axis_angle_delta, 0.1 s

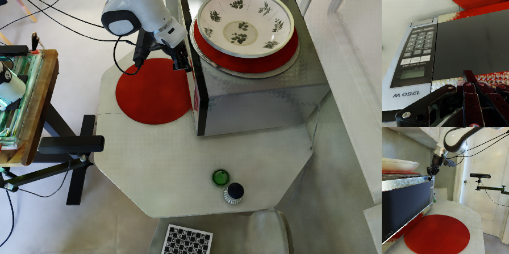R 763 -91 284, 40 -4 -91, 11 99 0, 0. Camera 735 -716 1018, 3 47 -88, 100 -4 1

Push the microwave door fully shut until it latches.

position: 0.0 0.0 0.0; rotation: 0.00 -1.00 0.01 0.4; gripper: 0.0
